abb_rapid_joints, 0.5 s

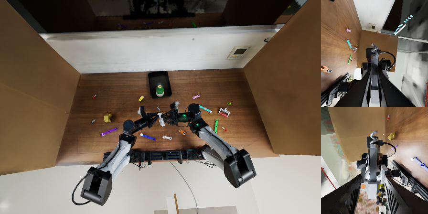R joints 24 69 30 25 -65 86, 213 10 253, 1 99 -10, -13 -10 -99, 46. L joints -20 57 14 45 43 -100, 239 40 246, 46 -89 1, 15 9 98, 13. Camera 28 26 910, 37 0 -93, -4 -100 -1
T_ROB_R: MoveAbsJ [23.7,69.1,30.0,24.9,-65.1,86.2], vmax, fine, tool0;
T_ROB_R: g_MoveTo 46.3;
T_ROB_L: MoveAbsJ [-19.7,57.4,13.8,44.9,43.0,-99.7], vmax, fine, tool0;
T_ROB_L: g_MoveTo 13.1;

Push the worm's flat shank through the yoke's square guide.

T_ROB_R: MoveAbsJ [23.4,69.0,30.0,24.7,-64.8,86.3], vmax, fine, tool0;
T_ROB_R: g_MoveTo 0.3;
T_ROB_L: MoveAbsJ [-23.1,51.1,12.4,40.1,38.2,-99.1], vmax, fine, tool0;
T_ROB_L: g_MoveTo 0.0;
